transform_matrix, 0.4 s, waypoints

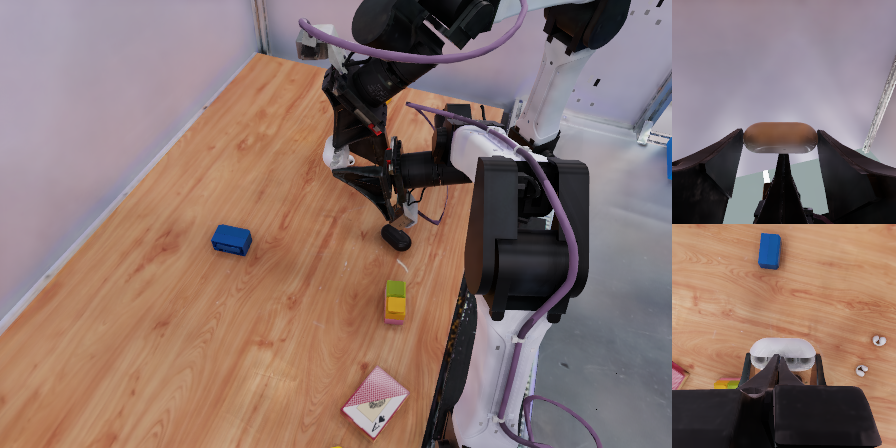R 312 -30 254, 68 22 -70, 26 -97 -5, 0. L 301 -34 209, 93 25 -27, -24 97 5, 68. Camera 128 441 700, 22 -57 -79, -93 -37 0
right matrix: 0.689 0.256 0.679 0.312 0.144 -0.965 0.218 -0.030 0.711 -0.052 -0.702 0.254; gripper: 0.000
left matrix: -0.270 -0.244 0.932 0.301 -0.023 0.969 0.247 -0.034 -0.963 0.045 -0.267 0.209; gripper: 0.068

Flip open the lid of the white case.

right matrix: 0.699 0.258 0.667 0.321 0.157 -0.965 0.209 -0.030 0.698 -0.041 -0.715 0.259
left matrix: -0.253 -0.244 0.936 0.299 -0.021 0.969 0.247 -0.035 -0.967 0.043 -0.250 0.212; gripper: 0.052
